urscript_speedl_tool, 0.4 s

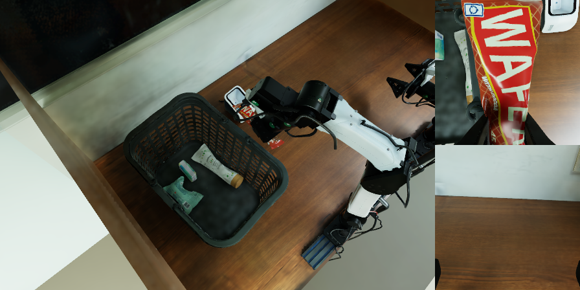R 678 840 723, -59 12 80, 80 -5 60, 100. L 112 692 404, -27 90 35, 77 -1 63, 26. Camera 1011, -1 89 45, 100 1 0

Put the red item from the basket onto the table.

speedl(in_tool([0.000, 0.000, 0.000, 0.00, 0.00, 0.00]), a=5) # right
rq_move(2) # right
speedl(in_tool([-0.025, 0.131, 0.051, -0.04, -0.06, 0.00]), a=5) # left
rq_move(203) # left
